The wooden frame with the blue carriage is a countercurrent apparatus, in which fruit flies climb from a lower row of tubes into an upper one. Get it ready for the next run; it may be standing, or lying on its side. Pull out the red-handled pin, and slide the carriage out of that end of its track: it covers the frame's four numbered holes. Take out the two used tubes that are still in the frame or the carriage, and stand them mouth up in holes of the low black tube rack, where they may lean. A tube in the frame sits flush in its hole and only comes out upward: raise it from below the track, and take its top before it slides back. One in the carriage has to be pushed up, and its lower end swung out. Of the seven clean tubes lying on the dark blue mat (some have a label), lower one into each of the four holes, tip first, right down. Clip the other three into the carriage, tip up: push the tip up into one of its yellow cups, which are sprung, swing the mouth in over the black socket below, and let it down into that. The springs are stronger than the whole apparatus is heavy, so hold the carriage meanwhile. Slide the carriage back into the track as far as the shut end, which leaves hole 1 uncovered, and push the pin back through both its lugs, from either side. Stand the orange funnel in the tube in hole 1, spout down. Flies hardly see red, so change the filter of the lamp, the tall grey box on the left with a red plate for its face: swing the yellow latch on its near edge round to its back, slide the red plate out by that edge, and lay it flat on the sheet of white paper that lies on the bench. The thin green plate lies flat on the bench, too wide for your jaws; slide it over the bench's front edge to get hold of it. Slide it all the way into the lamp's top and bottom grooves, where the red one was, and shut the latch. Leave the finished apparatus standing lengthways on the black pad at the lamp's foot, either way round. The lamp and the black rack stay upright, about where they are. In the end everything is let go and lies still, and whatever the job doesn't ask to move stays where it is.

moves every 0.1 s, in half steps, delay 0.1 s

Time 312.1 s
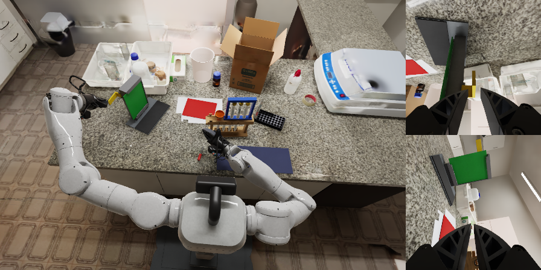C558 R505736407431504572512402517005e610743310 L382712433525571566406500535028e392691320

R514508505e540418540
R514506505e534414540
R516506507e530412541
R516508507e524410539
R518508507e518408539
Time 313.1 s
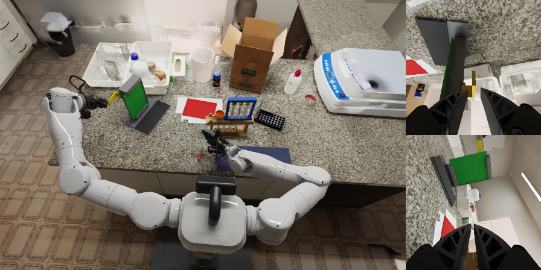C558 R505737406430504572512402517005e618715325 L382712433525571566406500535028e392691320

R516504507e480384547
R518504509
R520504509
R518500509e489440519
R516498509e487442521
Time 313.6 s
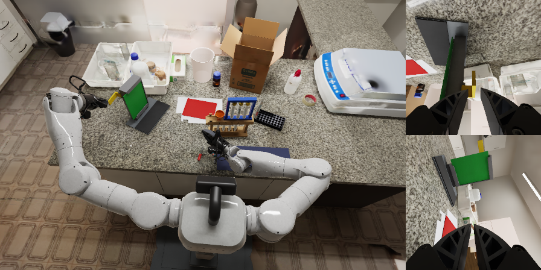C558 R505737406431505572512402518005e617705329 L382712433525571566406500535028e392691320

R514500507
R518500509
R519498511
R514504505
R510506503
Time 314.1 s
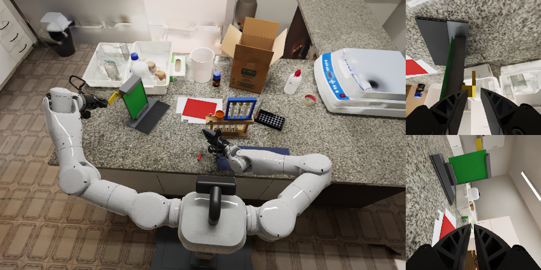C558 R506736407431504573512402517005e615700331 L382712433525571566406500535028e392691320

R506504502
R504502502
hold
hold
hold
